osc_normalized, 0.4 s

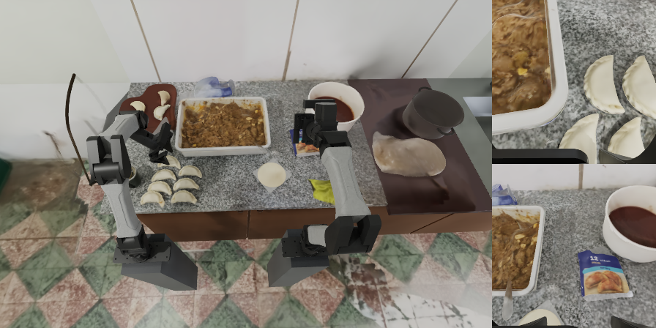R 339 -296 234, 75 3 -66, 2 -100 -2, 73. L 388 249 36, -9 -66 -75, -99 12 1, 60. Camera -199 -46 992, 49 -3 -87, -4 -100 2

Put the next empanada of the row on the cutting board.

[0.000, 0.000, 0.000, 0.000, 0.000, 0.000, -0.98, 0.000, 0.001, -0.037, 0.000, -0.005, 0.000, -0.62]
